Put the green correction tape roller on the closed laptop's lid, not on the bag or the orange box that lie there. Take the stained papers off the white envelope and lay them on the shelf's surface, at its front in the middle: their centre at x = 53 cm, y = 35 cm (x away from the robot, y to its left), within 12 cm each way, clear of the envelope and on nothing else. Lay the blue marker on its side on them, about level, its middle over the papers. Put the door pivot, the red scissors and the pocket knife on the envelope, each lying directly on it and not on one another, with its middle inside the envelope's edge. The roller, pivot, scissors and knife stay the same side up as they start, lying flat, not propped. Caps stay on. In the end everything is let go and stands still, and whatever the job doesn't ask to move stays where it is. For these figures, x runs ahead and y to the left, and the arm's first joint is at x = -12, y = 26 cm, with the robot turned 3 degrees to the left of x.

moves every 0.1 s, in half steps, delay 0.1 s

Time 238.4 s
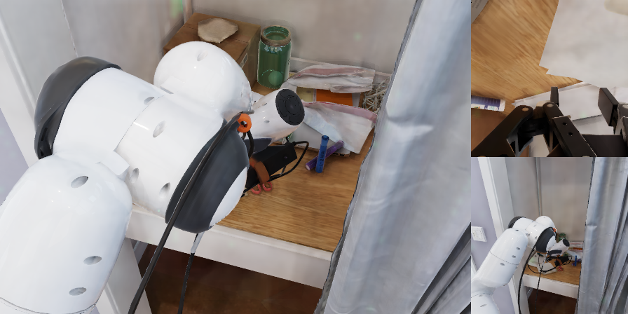C548 R485708436460580544423496436046e473584323

R578500471486560491500
R575502474486558491500
R549502478488542493500
R543504478491540492500
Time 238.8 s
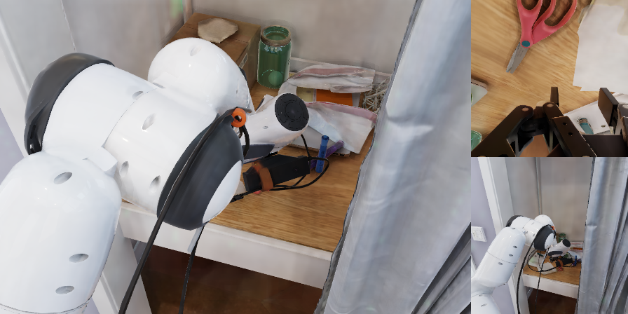C548 R498708434475584548409496460046e472582323

R540504479491538492500
R540506479492538494500
R529504480494528495500
R524506483494526495500
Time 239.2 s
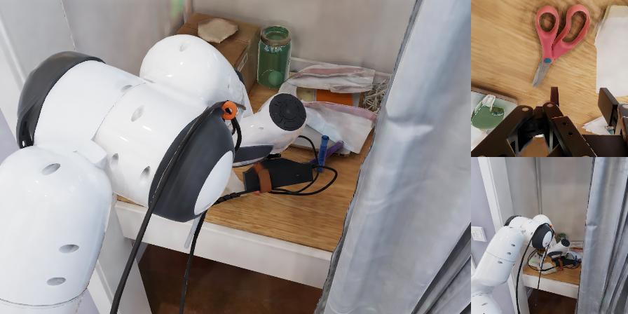C548 R505709433485586548403497475046e470582324

R521508484495524496500
R518510484495522496500
R515510484495520496500
R515512484495520496500
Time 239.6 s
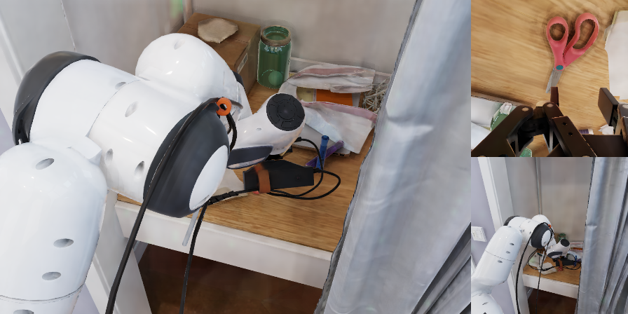C548 R509710432490587548401498485046e468582325

R516514487495520496500
R516516487495520496500
R509516489497516495500
R505514491498512496500
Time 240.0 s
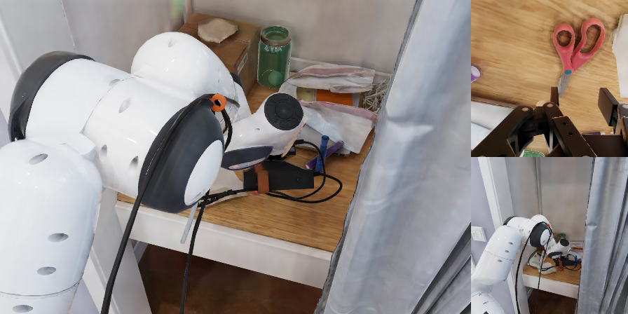C548 R511710431494588547400498492046e467582326

R502514491498508496500
R500514490498506499500
R500514490498506499500
R499514492498506499500
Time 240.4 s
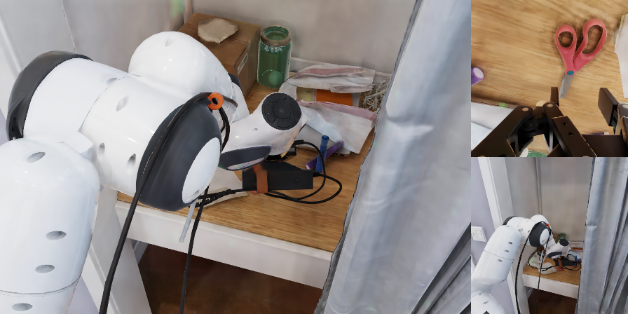C548 R512710431496588547400499494046e467582326

R499512492
R498508496
R497504500
hold
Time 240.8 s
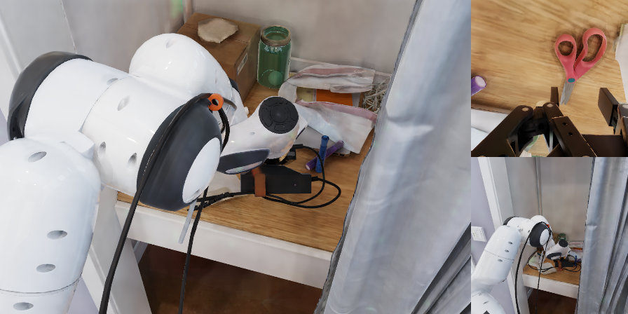C548 R512712429498589546400499496046e467583327

R497498503
hold
hold
hold
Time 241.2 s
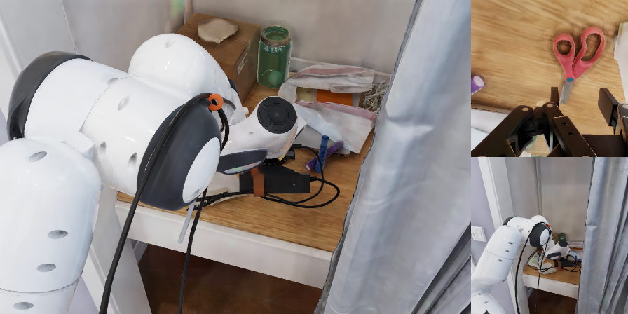C548 R511712430498589546400499496046e467583327

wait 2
R502514504
R502526507
R504536508
R506538512501502498500
R509534515
R509530518
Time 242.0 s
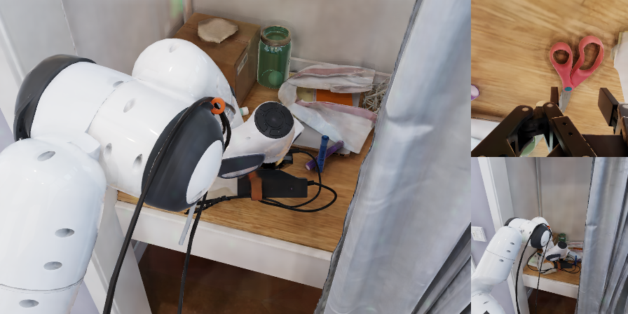C548 R511716429498589546400500497046e467585328

R510524519
R512522517
R512522517
R510518516
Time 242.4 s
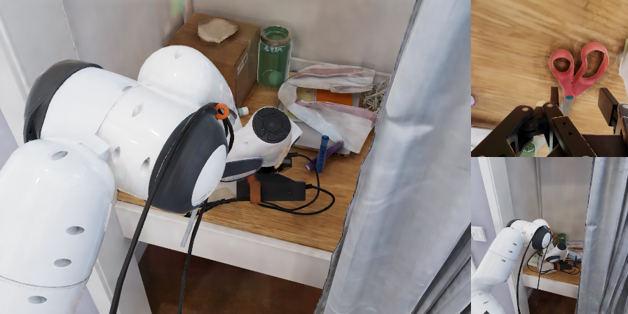C548 R511719430499589546400500498046e468588329

R510514513
R508508512
R508504512
R510502510
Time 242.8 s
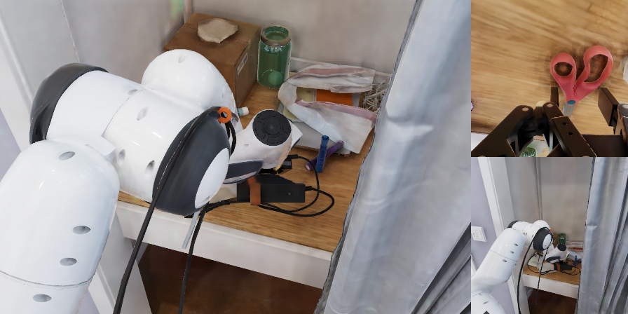C548 R511721431499589546400500498046e469589330

R508502509
R507504508
R505504504
R503504503
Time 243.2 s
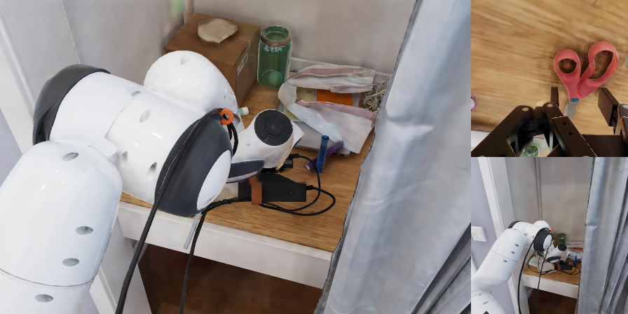C548 R512721432499589546400500498046e469590330

R499502502
R497500500
hold
hold
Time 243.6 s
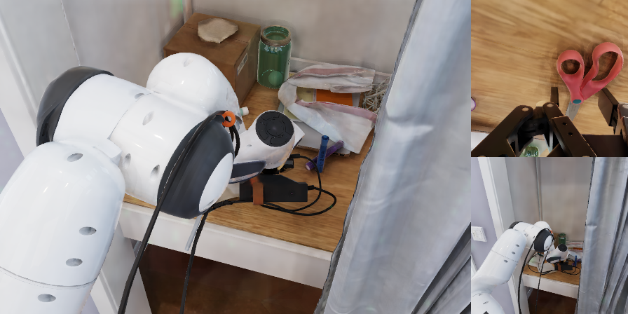C548 R512722432499588547400500497046e470591330

hold
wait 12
R500498497499500502460
R500498497499500502460
R500496497499500502460
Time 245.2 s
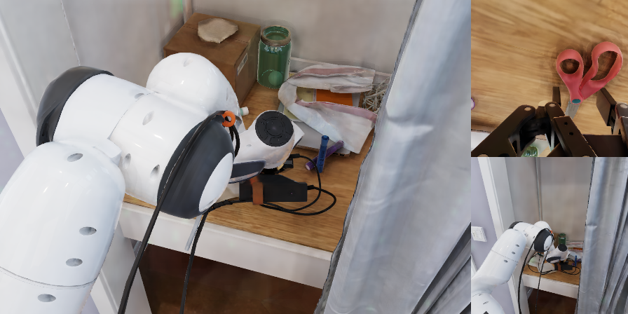C548 R512722432499588547400500497038e470591330

R500498497499500502467
R500498497499500502474
R500498497499502502474
R498498499500502500474
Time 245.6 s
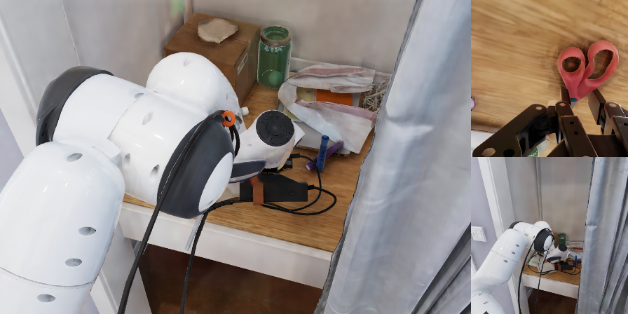C548 R512722432498588547400500497026e470591330

hold
R502454501
R506408502
R480398512500484500490
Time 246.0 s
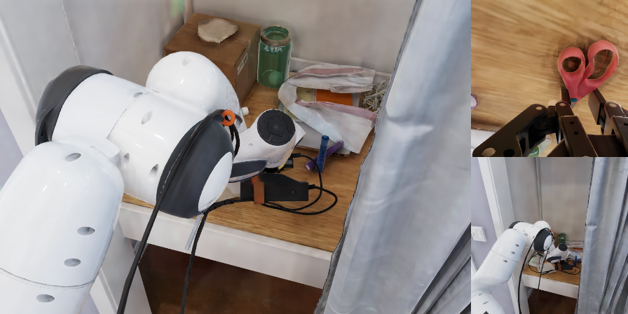C548 R513720433499588547400500497026e469589330

R452404518497468500490
R426436522497456500490
R413468525497450497490
R434492518498460496490
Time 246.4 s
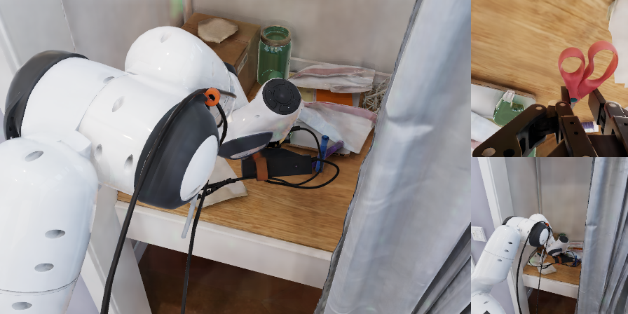C548 R507705437490588546401498483026e466582327

R433504523498458496490
R431504531501454496490
R448502530501464496490
R444500540503460497490
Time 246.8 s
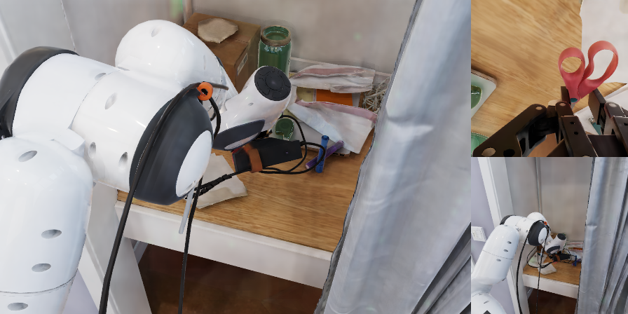C548 R495705439481589542407498463026e464581327

R437504546503456497490
R452508543504464498490
R447514550504460498490
R440520555504456498490
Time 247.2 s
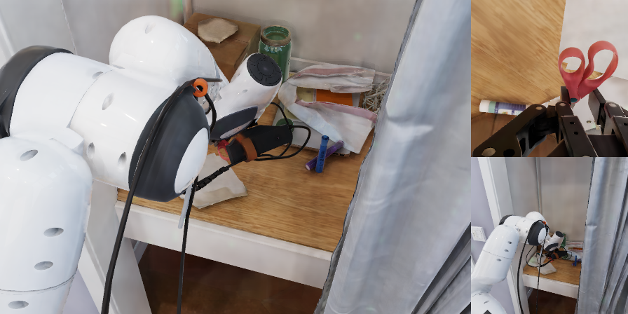C548 R485703442474589538415498447026e463582328

R455522549504464498490
R449524554504460498490
R441528557504456498490
R456524552504464498490
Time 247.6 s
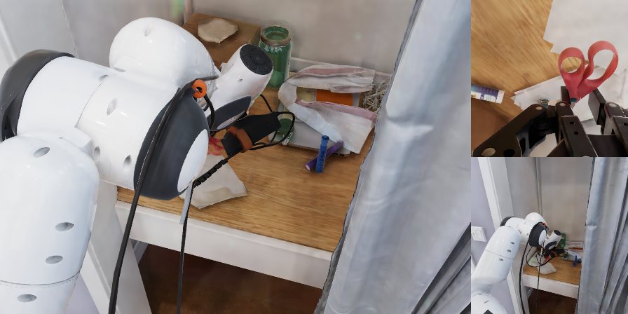C548 R476704446467589531427497432026e463585330

R449530557507462498490
R443536557506456499490
R457532550506464499490
R456538554506462499490
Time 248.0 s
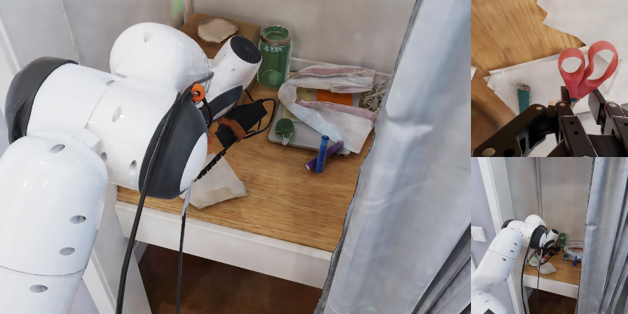C548 R466706450461589524442497419026e462590334

R459544554506462499490
R460544553506464499490
R471550549507470501490
R480550543507478501490
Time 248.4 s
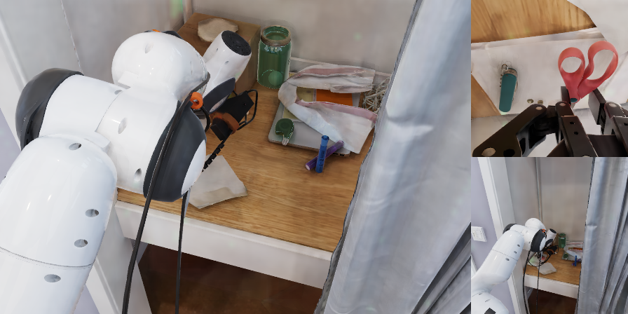C548 R458709454458589517457497410026e461597338

R491548536506482499490
R496544533506486499490
R498538532506488499490
R497534529506488499490
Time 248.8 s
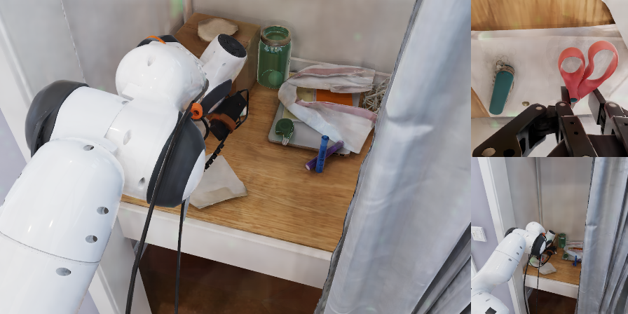C548 R455714456456589514465497406026e460604341

R497532529506490499490
R497532526506490499490
R497530526506490499490
R500526523506492499490
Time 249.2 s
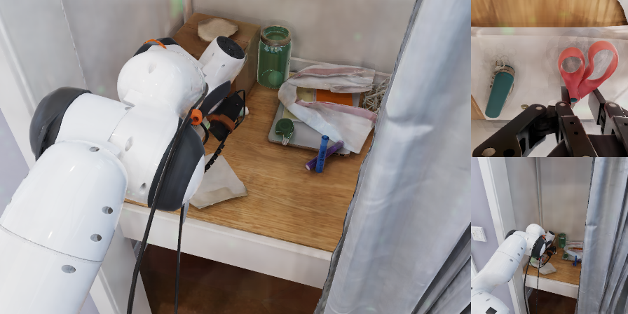C548 R454717457456589512469497405026e460607343

R502520523504494501490
R505516519
R506514521
R508516519
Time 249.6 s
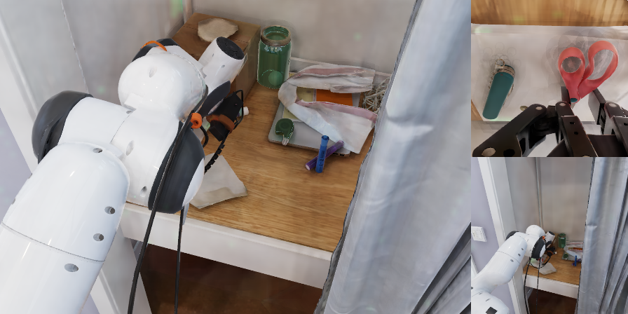C548 R453718457455589511471497404026e460609344

R506516518
R506516515
R504510511
R504504508
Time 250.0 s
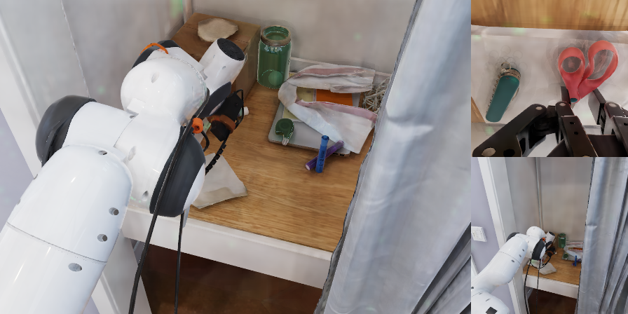C548 R454719459455589512472498404026e460612344

R502500504
hold
hold
R501500496
